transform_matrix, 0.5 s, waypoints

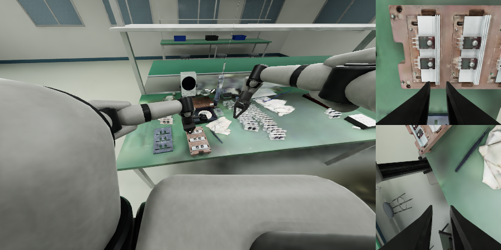R 504 -207 182, -47 34 -82, 75 -34 -57, 23. L 489 45 73, 3 -14 -99, -98 -18 0, 21. Base. Camera 62 59 567, 70 0 -72, 0 -100 0
right matrix: 0.474 0.747 -0.466 0.504 0.875 -0.341 0.344 -0.207 0.097 -0.571 -0.815 0.182; gripper: 0.023
left matrix: 0.177 -0.984 0.027 0.489 -0.974 -0.179 -0.135 0.045 0.138 -0.003 -0.990 0.073; gripper: 0.021
base: 0.000 0.000 0.000

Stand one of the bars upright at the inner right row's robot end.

right matrix: 0.476 0.746 -0.466 0.504 0.874 -0.342 0.345 -0.207 0.098 -0.572 -0.815 0.182; gripper: 0.024
left matrix: 0.188 -0.982 0.013 0.488 -0.972 -0.188 -0.140 0.046 0.140 0.014 -0.990 0.053; gripper: 0.020
